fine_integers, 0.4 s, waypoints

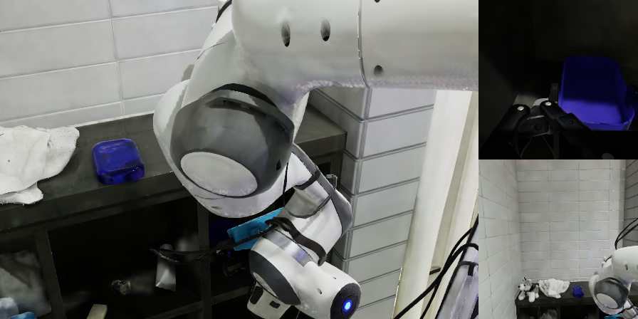R 524 -308 -263, 85 -42 -30, -45 -90 0, 68. Camera 71 422 441, 44 -74 -51, -86 -51 0
52420,-30809,-26258,22768,-5368,16658,6839

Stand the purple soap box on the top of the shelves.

44906,-24338,-11875,22258,-8155,14447,2785
